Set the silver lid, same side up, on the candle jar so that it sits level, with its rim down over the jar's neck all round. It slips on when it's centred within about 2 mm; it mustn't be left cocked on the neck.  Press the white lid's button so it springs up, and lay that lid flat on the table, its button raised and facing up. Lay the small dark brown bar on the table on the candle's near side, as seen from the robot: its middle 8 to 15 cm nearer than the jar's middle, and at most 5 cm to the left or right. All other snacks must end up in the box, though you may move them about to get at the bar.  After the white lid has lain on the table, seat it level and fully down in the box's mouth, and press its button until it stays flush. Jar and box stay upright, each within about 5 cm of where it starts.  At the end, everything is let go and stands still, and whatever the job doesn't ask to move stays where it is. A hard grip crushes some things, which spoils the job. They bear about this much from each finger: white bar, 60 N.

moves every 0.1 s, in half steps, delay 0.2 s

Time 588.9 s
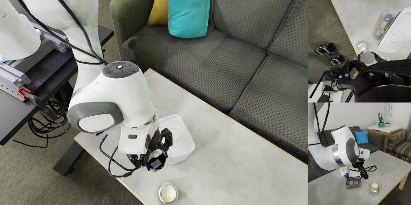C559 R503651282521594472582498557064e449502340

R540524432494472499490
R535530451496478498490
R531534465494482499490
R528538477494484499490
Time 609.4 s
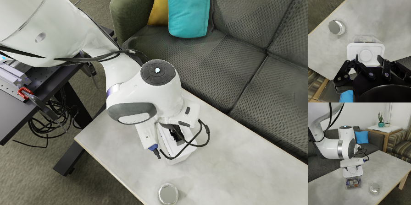C559 R519657311518598502466504594074e433510316

R512518498
R512520498
R512518498
R509514498
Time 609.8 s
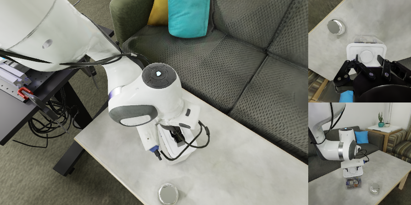C559 R519660311518598502466504594074e434512316

R509508498
R507504497
R506502498
R506502498
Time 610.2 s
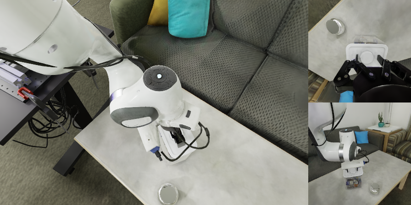C559 R520662311518598502466504594074e434514316

R504502499
R503502500
hold
hold
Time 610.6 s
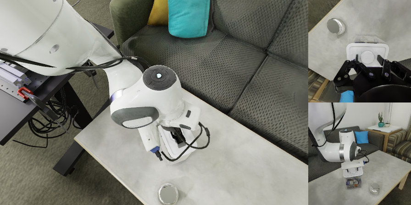C559 R520662311519598501466505594074e434514316

hold
hold
R500500500500500500460
R500500500500500500460
